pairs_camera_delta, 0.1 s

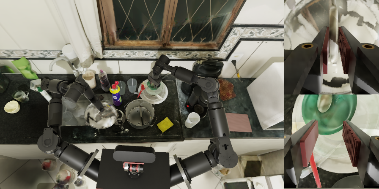R 88 -79 1337, 0 18 98, 74 66 -12, 34. L -270 100 1099, 4 43 90, 72 62 -32, 12. Camera 1432, 2 -48 -88

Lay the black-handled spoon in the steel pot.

R: position x=+77 y=-65 z=+41 rotation rx=+2.3 ry=+4.1 rz=+12.5 grip=+1 | L: position x=+0 y=+0 z=+0 rotation rx=+0.1 ry=+0.1 rz=+0.0 grip=-12
